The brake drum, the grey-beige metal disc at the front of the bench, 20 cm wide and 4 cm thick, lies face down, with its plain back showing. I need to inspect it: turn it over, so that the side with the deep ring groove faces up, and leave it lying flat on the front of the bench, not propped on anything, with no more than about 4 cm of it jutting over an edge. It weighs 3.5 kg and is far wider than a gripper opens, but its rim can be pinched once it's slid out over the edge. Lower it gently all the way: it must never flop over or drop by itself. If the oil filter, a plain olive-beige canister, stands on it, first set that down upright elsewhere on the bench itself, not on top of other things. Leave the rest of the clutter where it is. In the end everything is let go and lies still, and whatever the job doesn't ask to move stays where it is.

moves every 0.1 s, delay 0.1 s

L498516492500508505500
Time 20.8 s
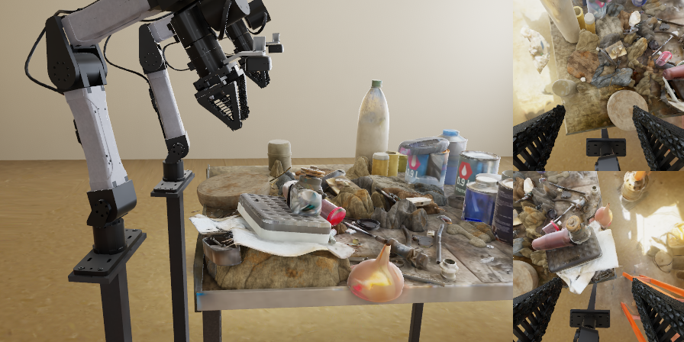C517 R496536451546589498491502400094 L508534592548588495489501401094

L496531484501516510500
L493553473501528518500
L493565463501537522500
L492572458500542524495
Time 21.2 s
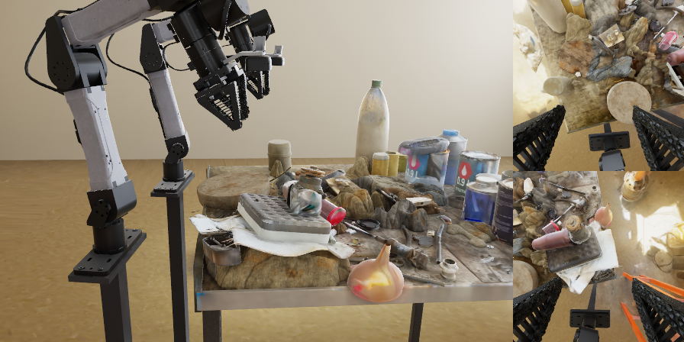C517 R496536451546589498491502400094 L506548587531595490471500404094

L491573457500543524495
L491571457499544523495
L491570458498544523500
L491558466498537520500
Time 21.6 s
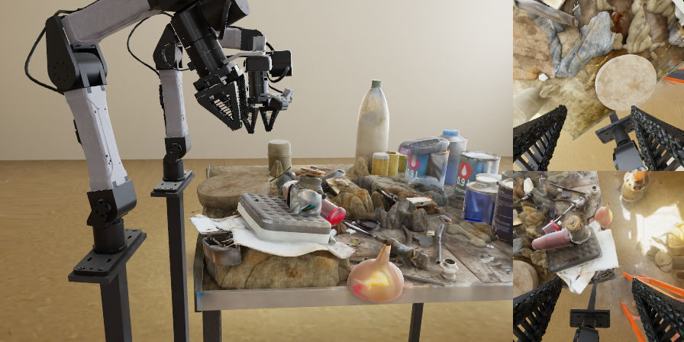C517 R496536451546589498491502400094 L503572574498599487435488425089

L491545473497529516500
L492524484496518509500
L492510490496511506500
L491503494497506505500
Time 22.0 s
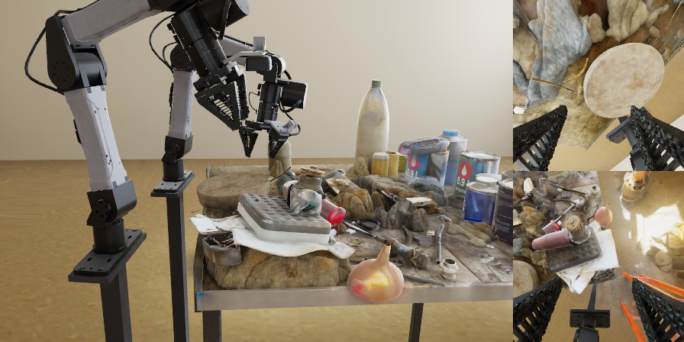C517 R496536451546589498491502400094 L504583568485598489422481441089

L491502495497504505500
L491502495497503505500
L491502495497503505500
L491502496498502505500
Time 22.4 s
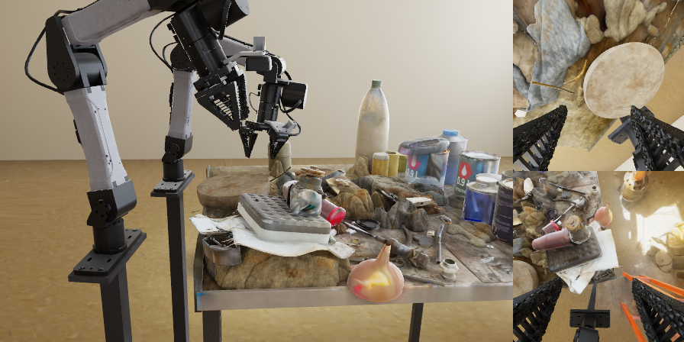C517 R496536451546589498491502400094 L504583568485598487420480443088

L491502497499501505500
L492501499500500504500
L492500500500500504500
L493500501501500503500
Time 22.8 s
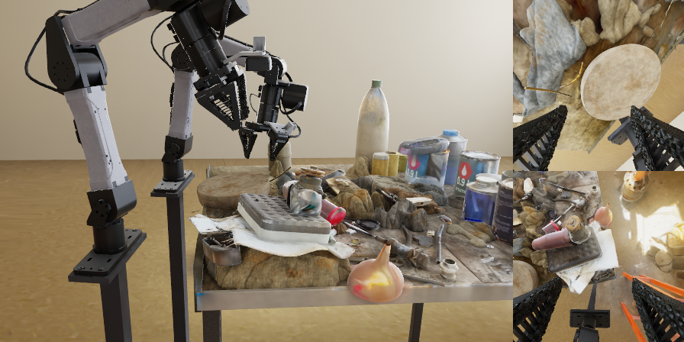C517 R496536451546589498491502400094 L503584567483598486420478444088

L494500502
L496500502
L498500501
hold
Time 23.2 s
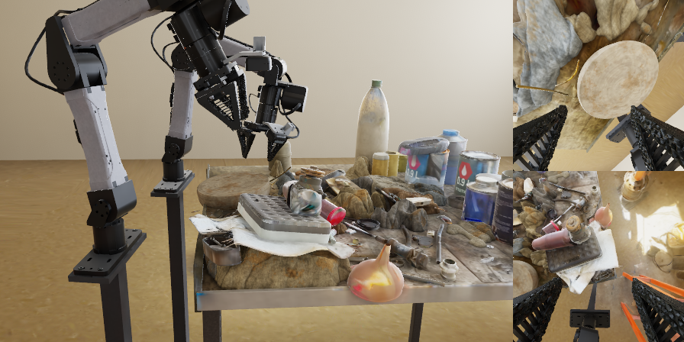C517 R496536451546589498491502400094 L502584567481597486421476444088

hold
hold
L497510506500497500500
L494521510500494500500
L497532509500494499500
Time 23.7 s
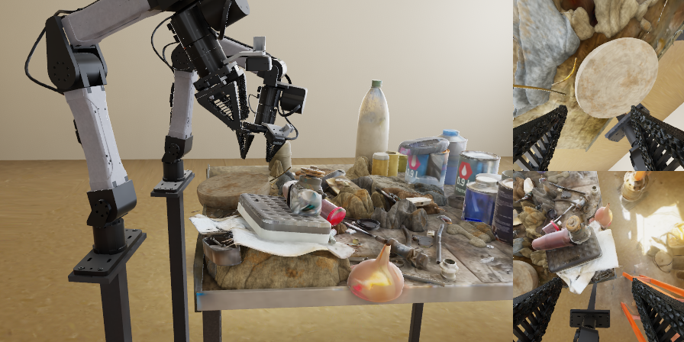C517 R496536451546589498491502400094 L497587568475596488422472444088

L509535505499495493500
L518530500498496490500
L520526498498496490500
L506519492497496496500
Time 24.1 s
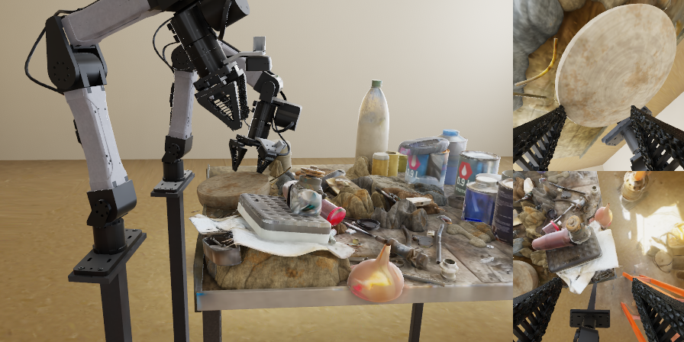C517 R496536451546589498491502400094 L494594569473595488423471443088

L491519486495496501500
L469511478491495513500
L450502471487495523500
L435493464484494531500
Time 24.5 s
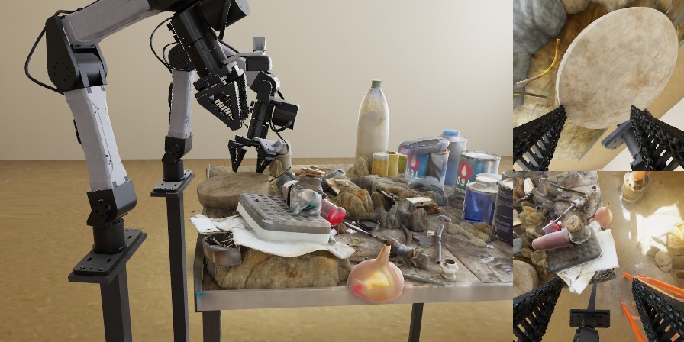C517 R496536451546589498491502400094 L494594568476596486424473441088

L420485458481493538500
L500500500500500500500
L500500500500500500500
L504503501
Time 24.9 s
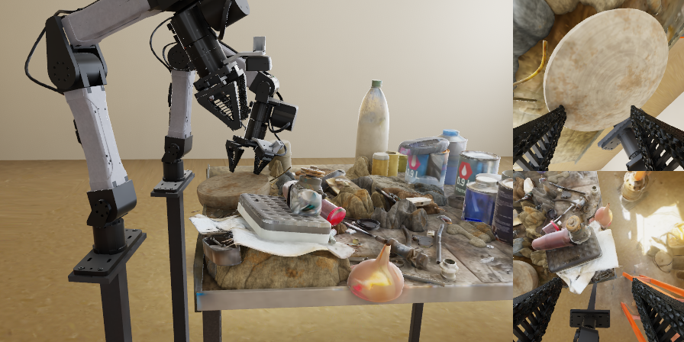C517 R496536451546589498491502400094 L492594567474595486424471442088

L503503499
L504503501
L505497501499499498500
L506491502499499496500
L518491503499499494500
L527492504499499493500
L533492505499499492500
L528500506500499494500
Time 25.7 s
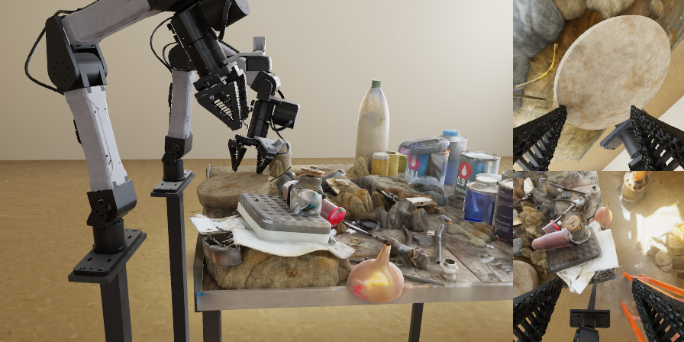C517 R496536451546589498491502400094 L496593567477596485424472441088

L521506507500499495500
L517505506500500495500
L517507505500500494500
L517508504500500493500
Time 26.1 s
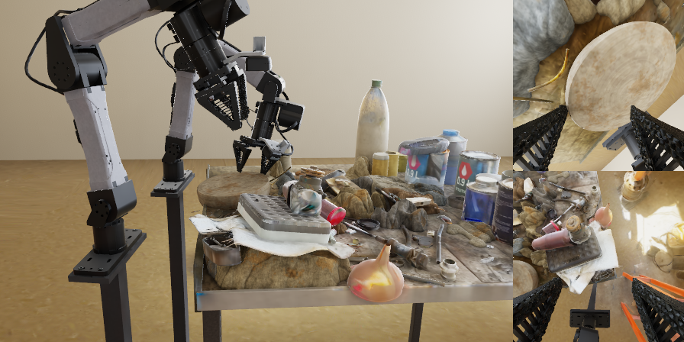C517 R496536451546589498491502400094 L497595568475596485424471441088

L516510503500499493500
L515511504500499493500
L514512504501499494500
L514512503501499494500
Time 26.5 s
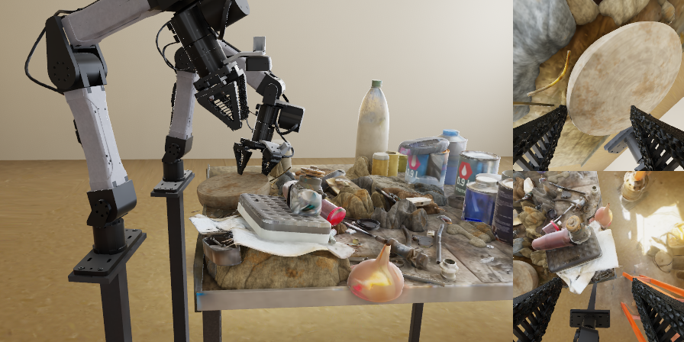C517 R496536451546589498491502400094 L498597568476596485424471442088

L514512503501499494500
L513509503501499494500
L514506503501499494500
L514504503501499494500
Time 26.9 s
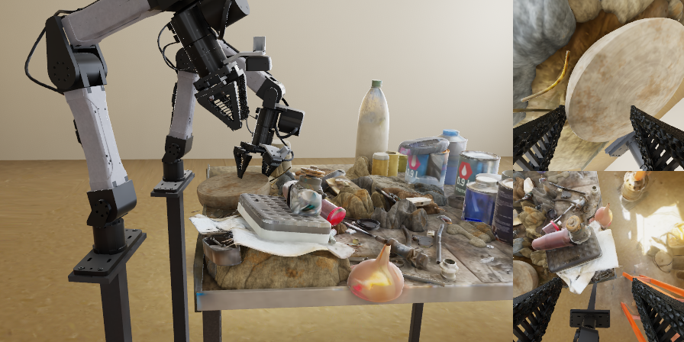C517 R496536451546589498491502400094 L498599568476596485424471442088

L513504504501499494500
L513504504501499494500
L512503504501499495500
L511502504501499495500
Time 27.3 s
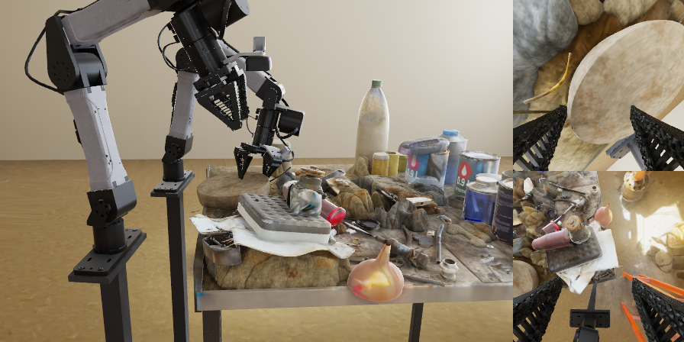C517 R496536451546589498491502400094 L499600568478596484423473442088

L508501503501499497500
L506501502
L503500501
hold
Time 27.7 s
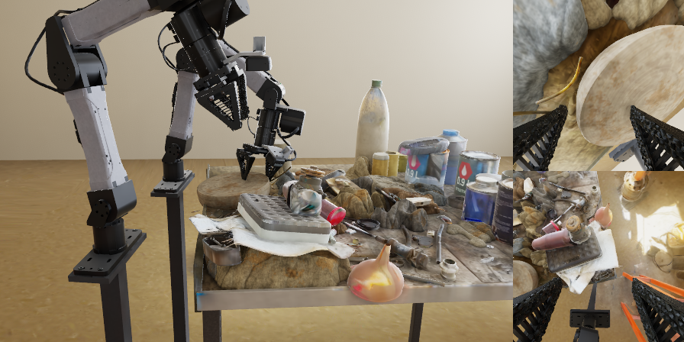C517 R496536451546589498491502400094 L501600569480597485423475441088

hold
hold
hold
hold
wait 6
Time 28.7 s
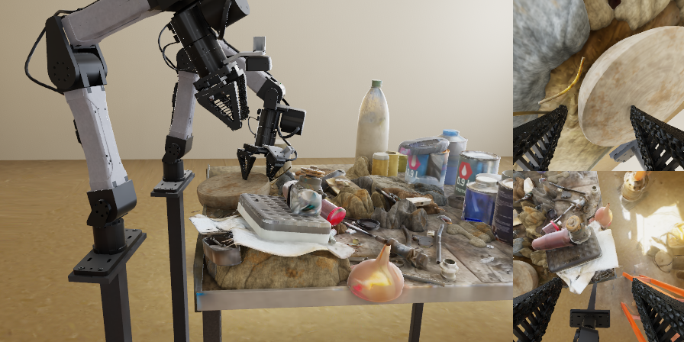C517 R496536451546589498491502400094 L501600569481597485423476441088

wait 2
L491498496499501501500
L483497492499501502500
L468495486496501509500
L454492483494500515500
L440484477490499522500
L431477475488498527500
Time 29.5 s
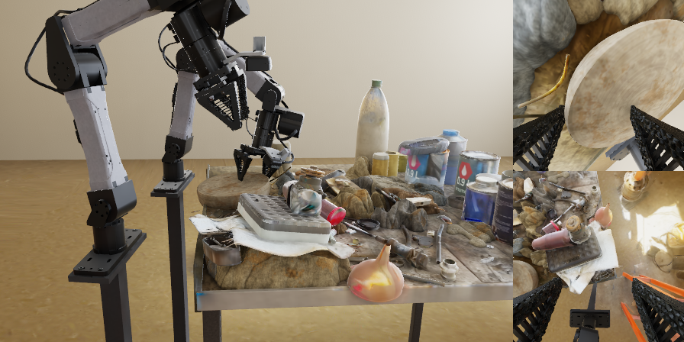C517 R496536451546589498491502400094 L497601567475596484424471442088

L423470472487497531500
L411464466484496536500
L407462464484496537500
L403461462484496538500
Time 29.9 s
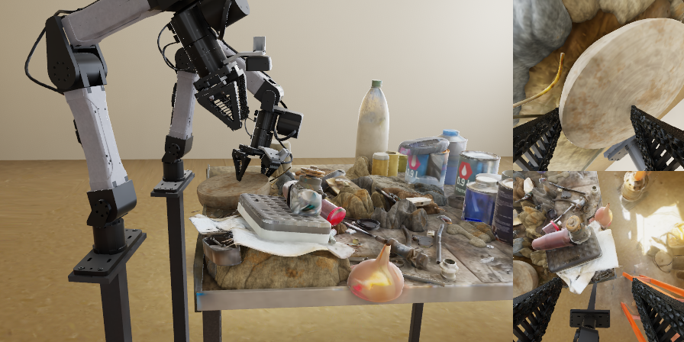C517 R496536451546589498491502400094 L497601567477596484425472441089

L403461463484497539500
L405461464483497539500
L407461466483497540500
L408461466482497540500
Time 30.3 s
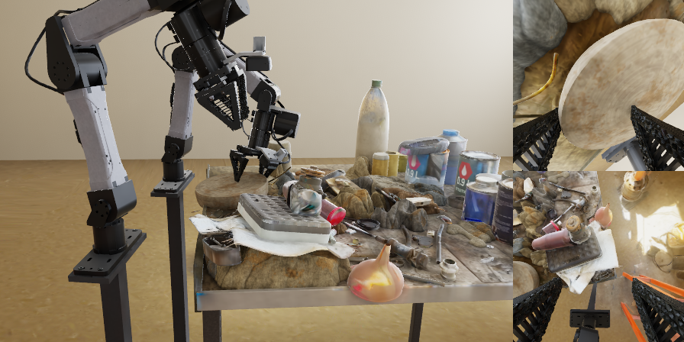C517 R496536451546589498491502400094 L496601566478596485424473440089

L408461467482497540500
L408461467482497540500
L408461466482497540500
L408461466482497540500
L405460464482497539500
L402460461482497539500
L399460458482497538500
L398460456482498538500
L398460456482497537500
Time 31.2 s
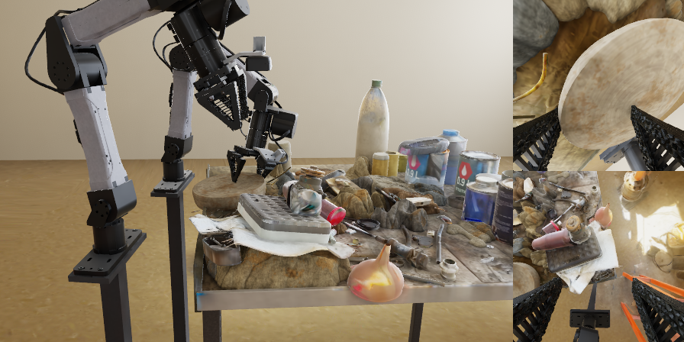C517 R496536451546589498491502400094 L493601563478597486424474441090

L400460458482497537500
L406461463482496537500
L413462467482496536500
L418462471483496536500
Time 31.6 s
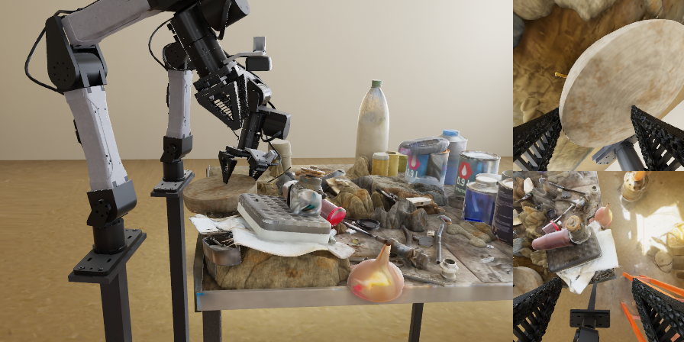C517 R496536451546589498491502400094 L488600560477596485424472441090

L419462472483496535500
L419462472483496535500
L419462472483497535500
L419462472483497535500
L419462472483497535500
L444470482488497523500
L469477491493498512500
L489483499497499503500
L509489506500499494500
L506474502501498487500
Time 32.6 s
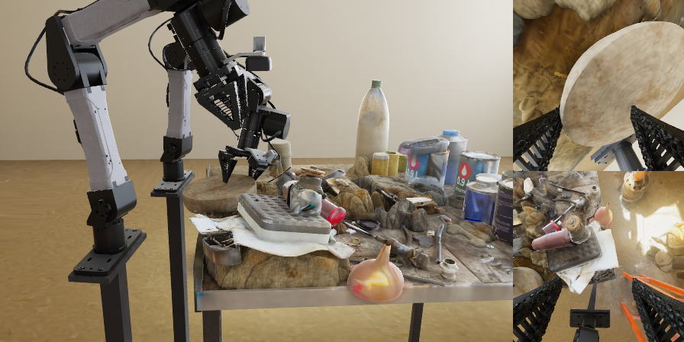C517 R496536451546589498491502400094 L488599560477596485425472440089

L502461498502497481500
L484456485510497479506
L464461475518497483506
L448482472530498489500
